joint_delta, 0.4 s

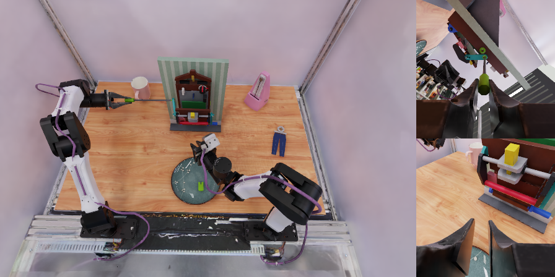R joints 53 92 25 68 18 1, 297 -9 158, 82 57 1, 57 -82 -1, 19. L joints 18 137 121 -71 73 -48, 476 276 197, 29 -91 -29, 74 3 67, 15. Camera -120 -49 917, 50 -1 -86, 1 -100 2

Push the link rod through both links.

R500500500500500500501 L485476479537492484485
